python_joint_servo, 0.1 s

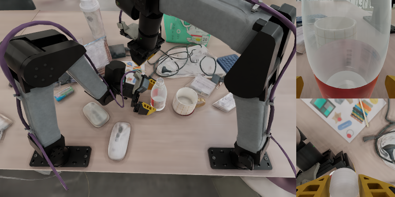R joints 48 121 123 -80 0 2, 302 23 174, 15 16 -98, 72 -69 0, 28. L joints -35 118 36 57 65 22, 214 -24 52, -21 -96 -18, -98 21 0, 92. Camera -83 -5 550, 51 2 -86, 1 -100 -1
right.servo_j([0.839, 2.106, 2.144, -1.388, 0.005, 0.029])
right.gripper.move(0.028)
left.servo_j([-0.612, 2.051, 0.622, 1.001, 1.132, 0.392])
left.gripper.move(0.092)

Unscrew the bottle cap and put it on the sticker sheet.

right.servo_j([0.814, 2.310, 2.229, -1.229, 0.006, 0.005])
right.gripper.move(0.021)
left.servo_j([-0.480, 1.849, 0.505, 0.776, 1.190, 0.526])
left.gripper.move(0.093)
